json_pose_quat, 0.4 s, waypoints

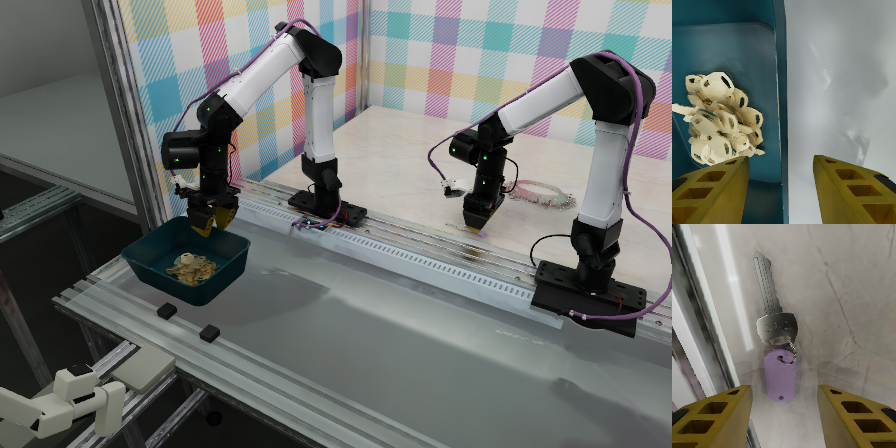R 101 -54 21, 0 0 -100, 100 -9 0, 43. L -273 431 66, -22 0 -97, 97 -2 -22, 42. Camera -907 -241 661, 72 42 -55, 50 -87 0
{"right": {"position": [0.101, -0.054, 0.021], "rotation": [0.001, -0.737, -0.675, -0.001], "gripper": 0.043}, "left": {"position": [-0.273, 0.431, 0.066], "rotation": [0.077, -0.710, -0.695, 0.081], "gripper": 0.042}}

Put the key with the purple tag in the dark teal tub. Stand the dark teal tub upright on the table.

{"right": {"position": [0.099, -0.049, 0.007], "rotation": [0.001, -0.741, -0.671, 0.001], "gripper": 0.044}, "left": {"position": [-0.276, 0.430, 0.045], "rotation": [0.081, -0.703, -0.701, 0.085], "gripper": 0.043}}
